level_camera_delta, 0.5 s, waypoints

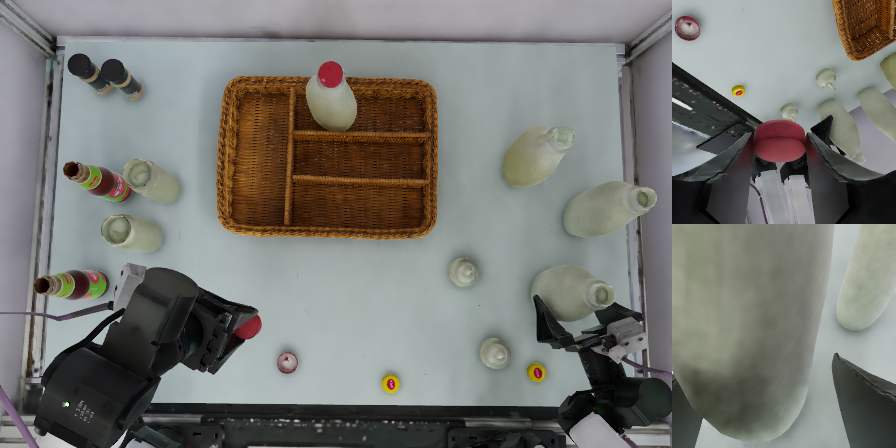R 396 925 -25, -30 10 95, 96 2 30, 84. L -129 714 -57, 25 94 23, 42 -32 85, 37. Camera 1008, 0 99 11, 100 0 0

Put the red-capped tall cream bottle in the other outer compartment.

R497495502502499499501 L500500500500500500489
